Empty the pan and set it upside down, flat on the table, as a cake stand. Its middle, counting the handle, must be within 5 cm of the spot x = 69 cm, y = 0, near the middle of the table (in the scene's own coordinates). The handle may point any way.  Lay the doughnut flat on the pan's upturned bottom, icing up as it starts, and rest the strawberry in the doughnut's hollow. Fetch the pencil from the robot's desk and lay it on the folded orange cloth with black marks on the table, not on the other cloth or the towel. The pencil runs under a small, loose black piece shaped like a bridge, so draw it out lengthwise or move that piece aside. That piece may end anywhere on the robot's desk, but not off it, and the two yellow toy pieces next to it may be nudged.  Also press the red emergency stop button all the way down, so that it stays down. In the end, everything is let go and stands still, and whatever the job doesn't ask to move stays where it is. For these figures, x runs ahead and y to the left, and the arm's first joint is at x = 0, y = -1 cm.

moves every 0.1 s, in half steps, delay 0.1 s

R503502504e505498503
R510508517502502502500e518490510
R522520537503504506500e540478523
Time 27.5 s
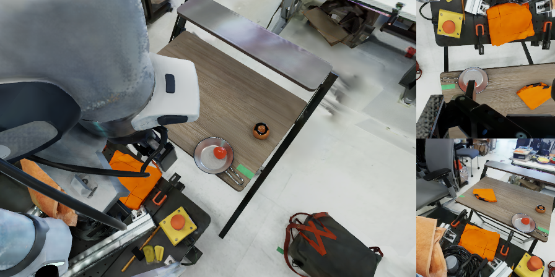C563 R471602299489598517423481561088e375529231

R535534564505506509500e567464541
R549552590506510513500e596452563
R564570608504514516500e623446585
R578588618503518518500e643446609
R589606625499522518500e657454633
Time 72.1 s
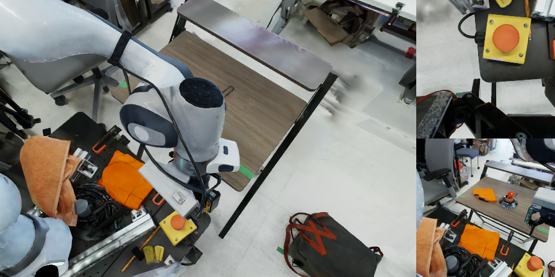C563 R490667287493597475425511565077e388558332

R461460451508472503500e448522503
R464464461510476503500e452522503
R467470470508478501500e458520502
R471476478508482501500e464520501
R476482485506486501500e470518502
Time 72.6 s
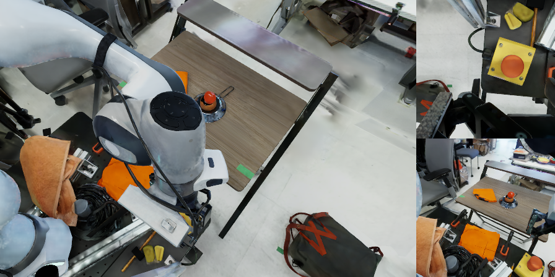C563 R485660279496598480415507553077e381560332

R481488493504490501500e478516503
R486494498504494501500e486514504
R490496501
R490498501
R492498503
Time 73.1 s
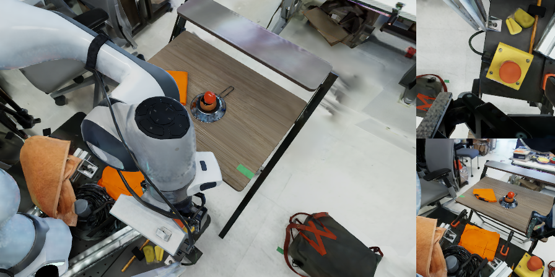C563 R484659278497598481413507549077e378561332

R492498503
R494498503
R496498503
hold
hold
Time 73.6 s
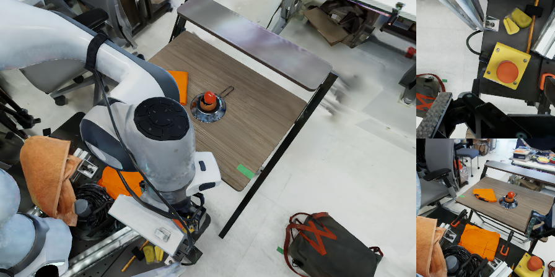C563 R483659278496598482413505549077e378562332

hold
hold
hold
hold
R500510500500502500460
R500518500500502500460
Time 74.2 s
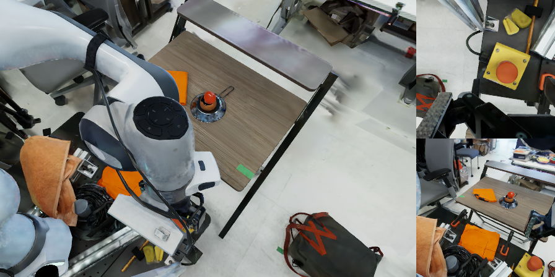C563 R483659278496598482413505549074e377562332

R500536500498500500460
R500550500498500500460
R503562495496500501460
R509564491496500501460
R511560490498500500462
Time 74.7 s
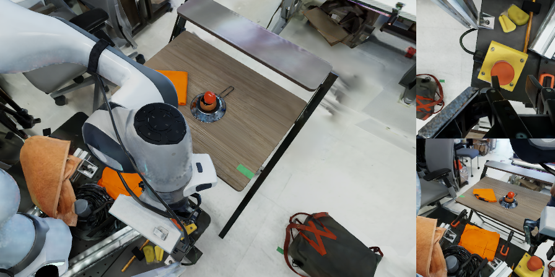C563 R481666279495598483413505550028e378564333

R513556492498500500471
R515548494500500498480
R516544498500498498490
R516538502
R515534504
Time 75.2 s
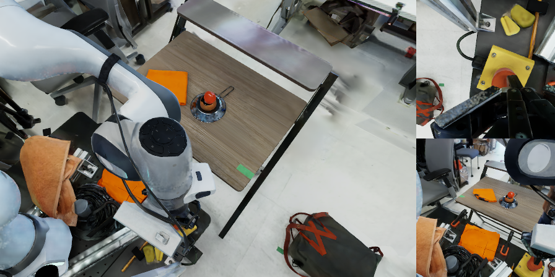C563 R481673278495598482413505550000e381566335

R515526506
R517520506
R515518506
R515518506
R515518506
R515518506
R511518506
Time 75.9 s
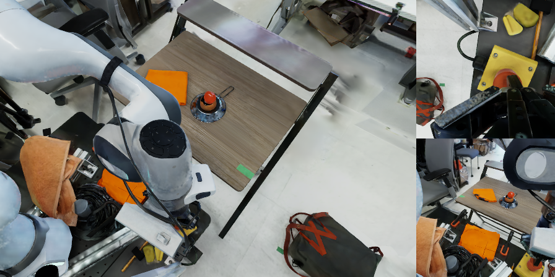C563 R481675278496598481413506549000e382566335

R509514507
R507510505
R503510506
R503510506
R503510506
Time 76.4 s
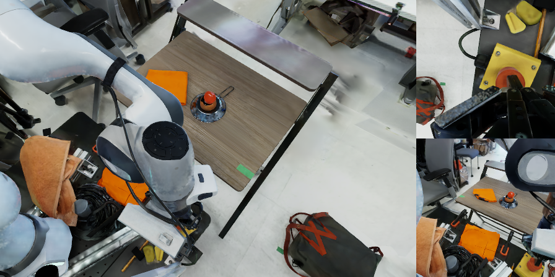C563 R482676278497598482413506549000e384566335

R503510506
R503510506
R503510506
R503510506
R501510506
R501510506
R501510506
R501500504500500502516
R498488502499500504516
R484474498497502507513
R468462490494504511500
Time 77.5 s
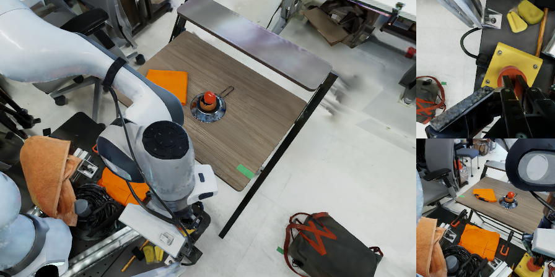C563 R483675277497598481413507549013e384565335

R436470479490508516500
R409482469488514518500
R389504457486516518500
R379518449484518518500
R387532442486518516500
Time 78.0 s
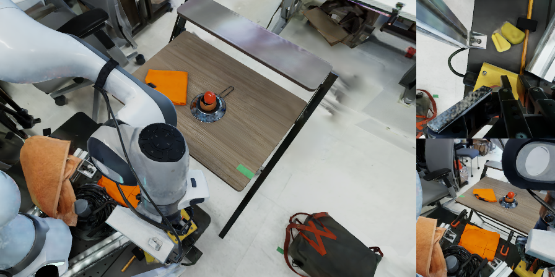C563 R471675272487597478415501553015e381565334

R394544436488516516500
R408558434494516513500
R420566433499514508500e538510515
R437566438501510506500e555510516
R447562441503508506500
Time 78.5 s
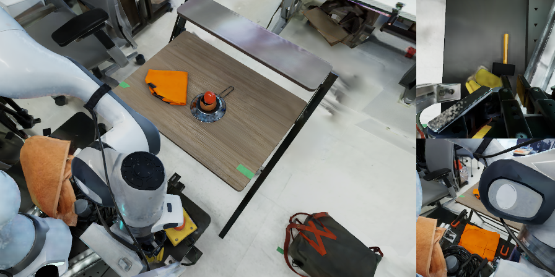C563 R454686262478594476419496559015e381567336

R463544455503506504500
R475530467
R487514482
R493506493
R495500497
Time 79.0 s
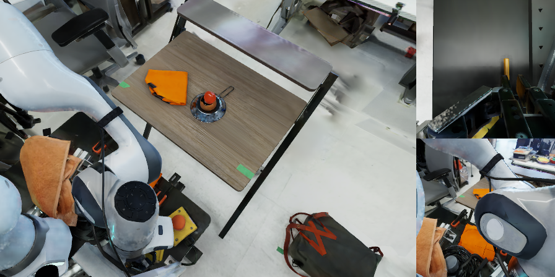C563 R450693256475594478421494561015e389570338

R498498498
R497496496
R497496496
R495496497
R495498497
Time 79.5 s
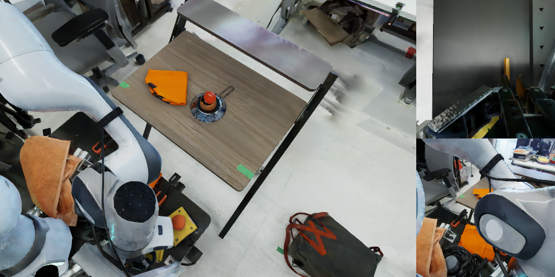C563 R450693256476594478421494561015e389569338

R496498499
hold
hold
hold
hold
